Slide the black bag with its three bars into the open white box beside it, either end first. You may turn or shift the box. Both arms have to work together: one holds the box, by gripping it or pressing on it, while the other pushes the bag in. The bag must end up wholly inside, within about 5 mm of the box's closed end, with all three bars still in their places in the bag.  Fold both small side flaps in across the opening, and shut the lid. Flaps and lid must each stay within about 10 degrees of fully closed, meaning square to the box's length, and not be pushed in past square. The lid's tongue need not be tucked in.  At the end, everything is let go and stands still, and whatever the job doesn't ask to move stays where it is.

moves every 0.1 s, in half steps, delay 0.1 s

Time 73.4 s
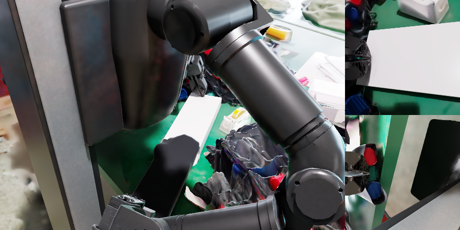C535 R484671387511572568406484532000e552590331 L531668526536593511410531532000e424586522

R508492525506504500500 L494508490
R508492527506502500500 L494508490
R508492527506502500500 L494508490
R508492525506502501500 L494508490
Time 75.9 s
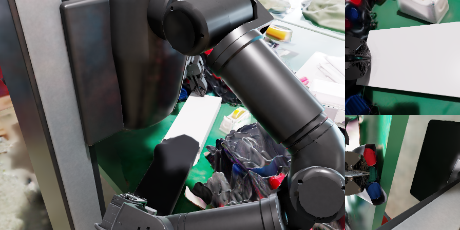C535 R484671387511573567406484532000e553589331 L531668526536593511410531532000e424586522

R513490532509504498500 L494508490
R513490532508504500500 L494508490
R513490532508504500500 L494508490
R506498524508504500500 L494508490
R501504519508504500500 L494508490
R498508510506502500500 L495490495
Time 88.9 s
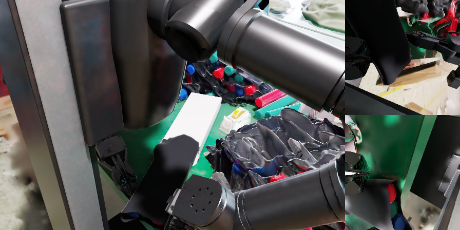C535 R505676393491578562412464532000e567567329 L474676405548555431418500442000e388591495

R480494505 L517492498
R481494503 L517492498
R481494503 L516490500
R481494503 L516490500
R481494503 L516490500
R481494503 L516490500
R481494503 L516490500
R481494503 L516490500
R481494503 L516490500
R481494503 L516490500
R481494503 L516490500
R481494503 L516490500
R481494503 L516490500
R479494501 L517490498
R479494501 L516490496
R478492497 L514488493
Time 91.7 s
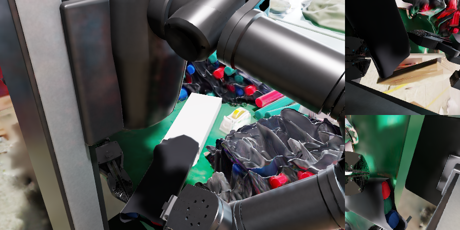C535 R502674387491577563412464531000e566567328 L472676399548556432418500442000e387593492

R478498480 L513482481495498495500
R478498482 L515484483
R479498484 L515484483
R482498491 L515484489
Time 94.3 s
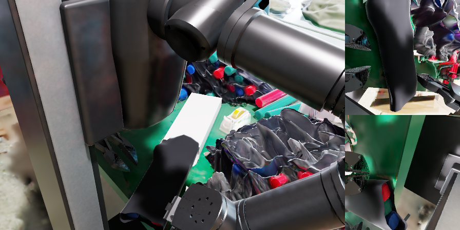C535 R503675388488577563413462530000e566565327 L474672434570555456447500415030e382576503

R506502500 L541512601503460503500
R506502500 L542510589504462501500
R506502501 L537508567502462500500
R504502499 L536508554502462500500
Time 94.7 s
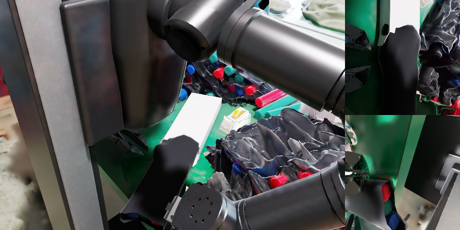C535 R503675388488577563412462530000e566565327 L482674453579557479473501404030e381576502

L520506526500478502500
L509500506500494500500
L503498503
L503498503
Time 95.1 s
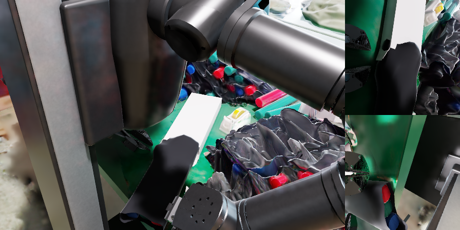C535 R504675388488577563412462530000e566565327 L484675456580558486482501402030e381578500

L503498503
L503498503
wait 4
L518500502500502500510
L533502506500506500510
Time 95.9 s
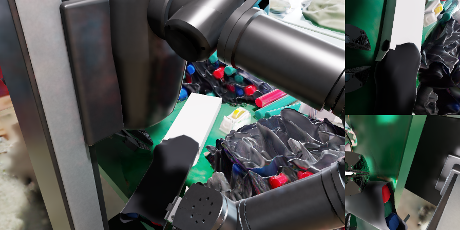C535 R504675388488577563412462530000e566565327 L485676456580558486482501402032e381579500

L537498507498504500508
L530500505
L518500500
L510500500
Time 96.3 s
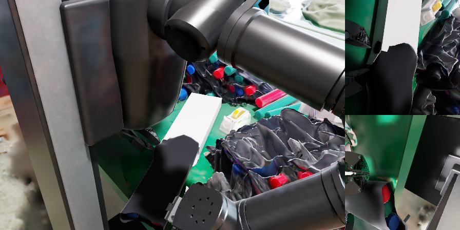C535 R504675388488577563412462530000e566565327 L491676457580558484480500402039e382581500

L505500505
L504500509
L503500511
L499502512
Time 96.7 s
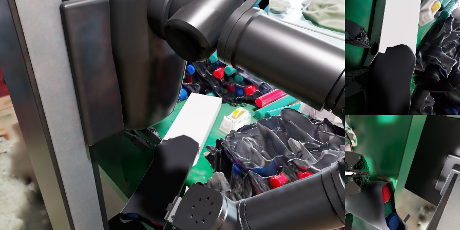C535 R504675388488577563412462530000e566565327 L492675458580558484480500402040e383581500

L495502511
L491502512
L489504512
L488504514
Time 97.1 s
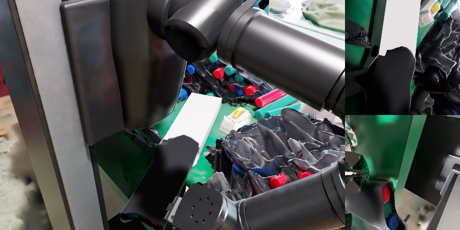C535 R504675388488577563412462530000e566565327 L491675459580557484480500402040e383580501

L490504514
L492504516
L494504515
L497502514
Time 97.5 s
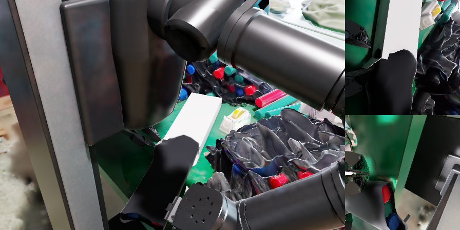C535 R504675388488577563412462530000e566565327 L490675462580558484480500402040e383579502

L498502508
L497502503
hold
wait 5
L495502486502500500482
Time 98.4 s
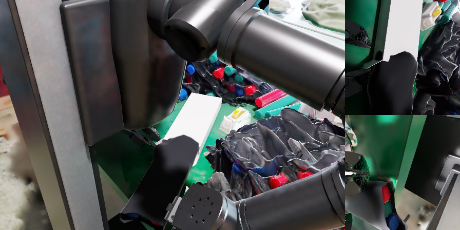C535 R504675388488577563412462530000e566565327 L490675462580558484480500402040e382579502

L493500469502498500482
L496500474499474498480
L503496486497452495488
R498500501 L503498486497448495488
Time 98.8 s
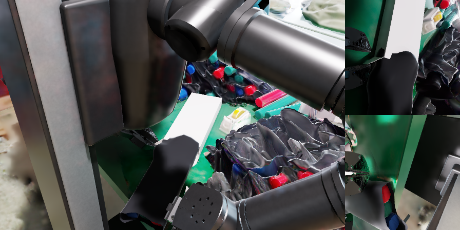C535 R504675388488577563412462530000e566565327 L489676460582557500498502400019e381583496

R493500502 L503498486498450493491
R493500502 L505500489500452494484
R491498504 L507502489499454496487e494542400
R493498502 L506500493499474498494e496524435
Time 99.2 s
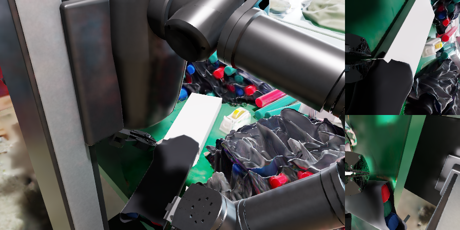C535 R503676388489577562412463530000e566566328 L489675460579554529533502406001e380590482

R495498503 L503500497498492500500
R495498503
R497500503
L503498497
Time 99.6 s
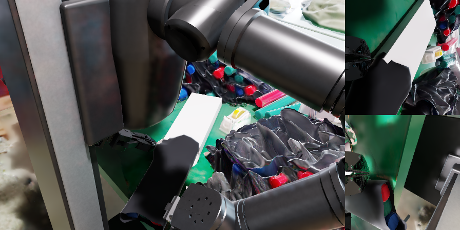C535 R503675388489577563412463530000e566566328 L489675459578554531536501407001e379592476

L501498494
L500500492
L499500489
L500498485
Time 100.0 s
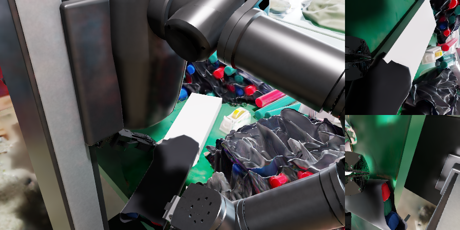C535 R503675388488577563412462530000e566566328 L489675459578553532537501407001e379592476

L498498483
L495498478
L494500474
L493500469
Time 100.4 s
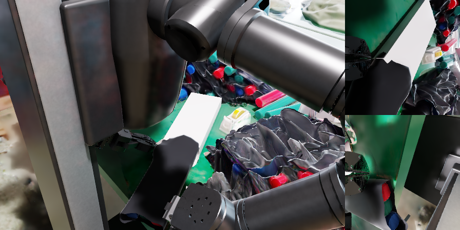C535 R503675388489577563412462530000e566566328 L489675459578553533537502407001e379593475

L492500467
L490500465
L492500465
L493500463
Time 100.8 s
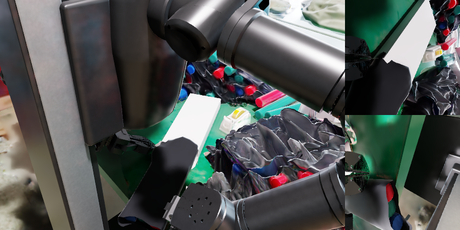C535 R503675388489577562412463530000e566566328 L488675456578553533538502407001e379593473

L491500463
L491500463
L490500465
L492500467
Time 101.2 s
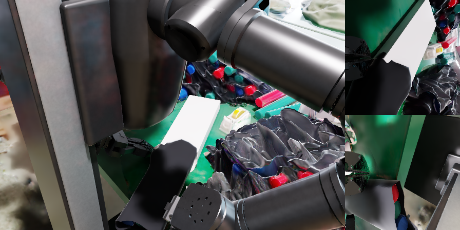C535 R503675388489577562412462530000e566566328 L487675453578553533538502407001e379593472

L491500469
L493500469
L493500471
L496500474
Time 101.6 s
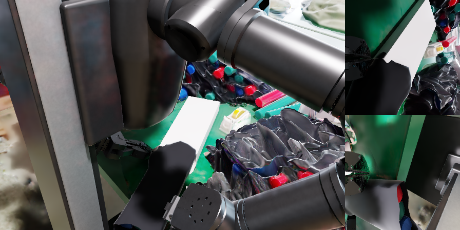C535 R503675388489577562412462530000e566566328 L486675451578553533538502407001e379593470

L495500478
L497500481
L497500479
L497500479
L498500483
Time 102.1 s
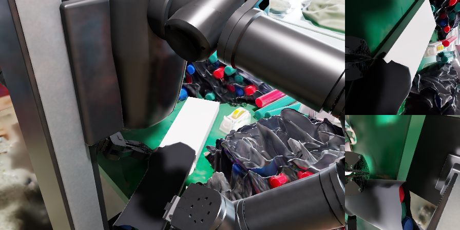C535 R503675388489577562412462530000e566566328 L486675450578553533537502407001e379593470

L498500485
L498500485
L498500485
L498500485
L498500485
L498500485
L499500489
L500500492
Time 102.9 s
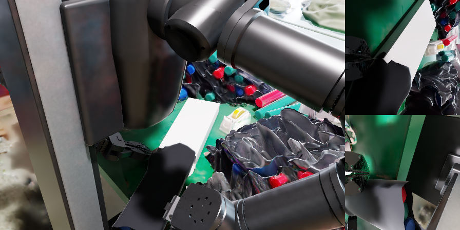C535 R503675388489577563412462530000e566566327 L486675449578553532537502407001e378593470

L500500492
L500498492
L500498492
L498500491
L498500491
L500500492
L500500492
L500500492
L500500492
R504480499505502497500 L500498492
R509462498509504496500 L500498492
R497452505512506495500 L498500491
R483446518514508495500 L500500494
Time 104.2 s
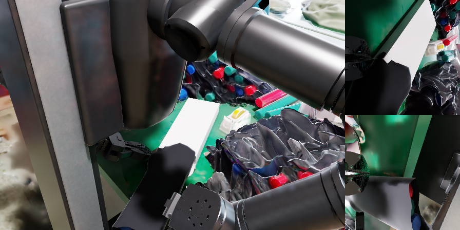C535 R504669389493573568412464530000e566566327 L486675449578553532537502407001e378593470

R463464542511506499500 L500500494
R453488554 L500500492
R455498563506502500500 L500500494
R463504559506502500500 L500500494
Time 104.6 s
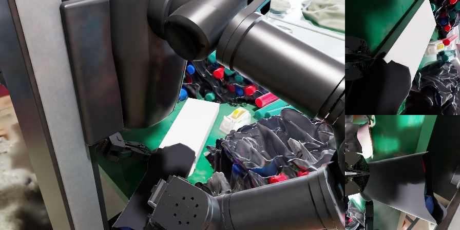C535 R496664400496569572412463530000e565574331 L486675449578553532537502407001e378593470

R468514548504500499500 L500500494
R475518541504502499500 L500500494
R488520522 L500498494
R497520503 L500498494
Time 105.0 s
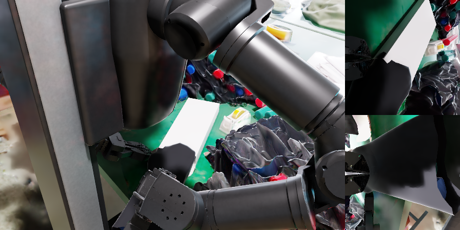C535 R490667408496567574412462530000e563584336 L486675449578553532537502407001e378593470

R503518497 L500500494
R502514500 L500500494
R502512500 L500500494
R505516497 L500500494
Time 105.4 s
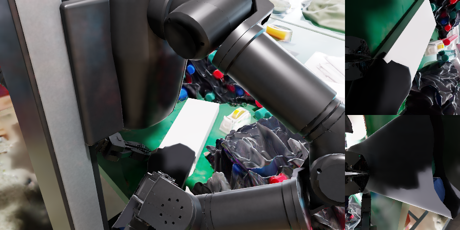C535 R490669408496566575413461530000e562586337 L486675448578553532537502407001e378593470

R505518495 L500500494
R506522493 L500500494
R507520489e496498493 L501500496
R509520488495500497500e496496491 L502500499
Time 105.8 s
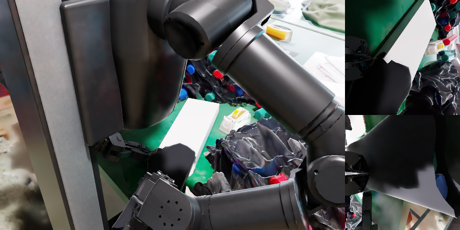C535 R489669410495565576413460529000e561587337 L486675448578553532537502407001e378593470

R510520484493500496500 L501498502
R510520484493500496500 L503500505
R510520484493500496500 L504500509
R510520484493500496500 L505500512
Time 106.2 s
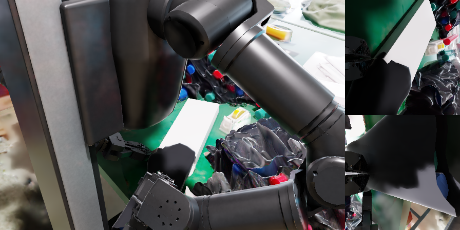C535 R489669410495565576413460529000e561587337 L486675449578554531536501407001e378593470

R510520484493500496500 L506500516
R510520484493500496500 L508500518
R510520484493500496500 L509500521
R510520484495500497500 L510500525
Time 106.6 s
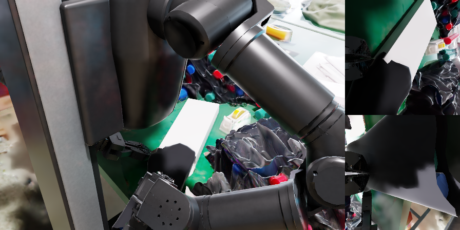C535 R489669410495565576413460529000e561587337 L486675449578554530536500407001e378593471

R510520484495500497500 L510500527
R510520484493500494500 L511500530
R510520484493500494500 L512500528
R510520484493500496500 L512500528
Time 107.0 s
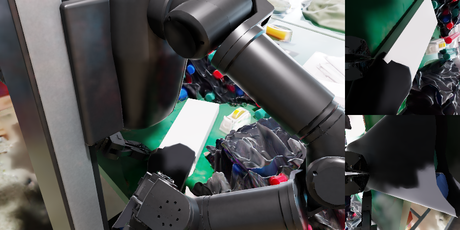C535 R489669410495565576413460529000e561587337 L486675449579555529535499406001e378592472

R510520484493500496500 L512500528504496499500
R510520484493500496500 L512500528505496497500
R510520486493500496500 L512498528505496497500
R510520486493500496500 L512498528
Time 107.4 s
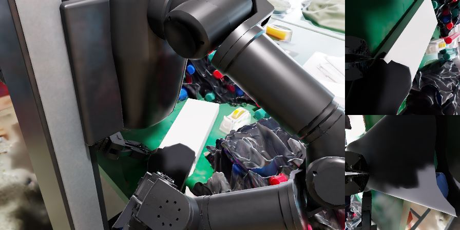C535 R489669410495565576413460529000e561587337 L486675449579554529535499406001e378592472

R510520484493500496500 L512498528
R510520484493500496500 L512498528
R510520484495500497500 L512498528
R510520484495500497500 L512498528
R510520484493500494500 L512498528
R510520484493500494500 L512498528
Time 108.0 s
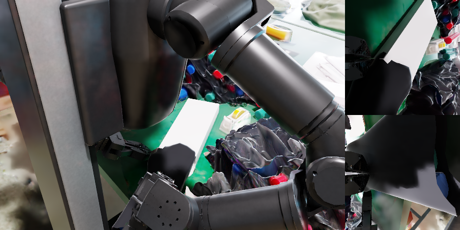C535 R489669410495565576413460529000e561587337 L486675449579554529535499406001e378592472

R510520484493500496500 L512498528
R510520484493500496500 L512498528
R510520484493500496500 L512498528
R509512488493500496500 L508498518
R509506490493500496500 L504498507
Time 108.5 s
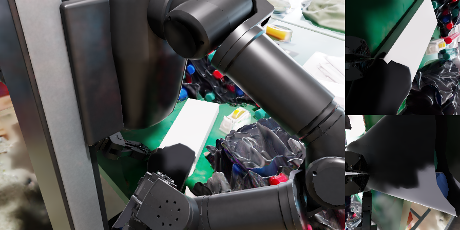C535 R489669410496565575413460529000e561587336 L486675449579554529535500406001e378593471

R506496485495500497500 L503498505
R505488481 L501500502
R502486449499500498500 L503500503
R501490420499500496500 L503500505
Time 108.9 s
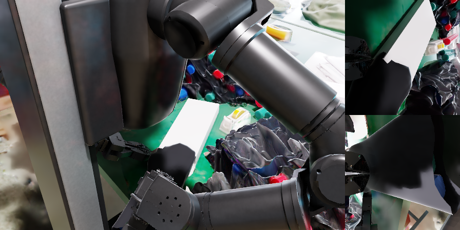C535 R490666406497566575412462530000e561585334 L486675449579553531537501407001e378593470

R498506403495500495500 L503498505
R494512410495500495500 L503498505
R496516443 L503500505
R499518471 L503500505
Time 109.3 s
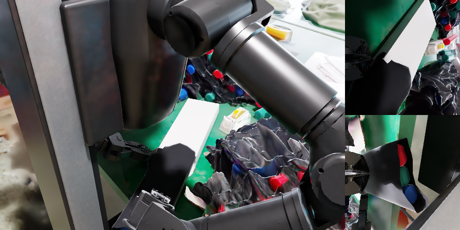C535 R489668389499568573411466530000e559583330 L486675449579553531537501407001e378593470

R503516495 L503498505
R503516497 L503500503
R502514499 L503500503
R505516497 L503498503
